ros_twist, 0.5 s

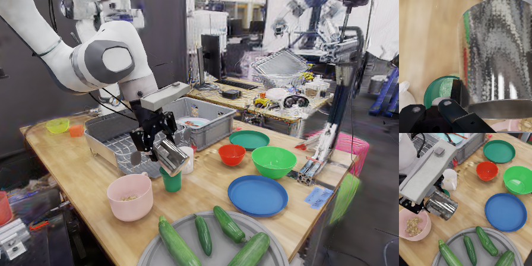R 473 -8 184, 15 -20 -97, -94 -32 -8, 72. Camera 245 -522 506, 51 74 -43, 81 -58 -4

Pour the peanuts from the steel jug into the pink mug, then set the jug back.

twist: {linear: {x: 0.076, y: -0.019, z: -0.018}, angular: {x: 0.66, y: 0.12, z: -0.28}}
gripper: {position: 0.032}
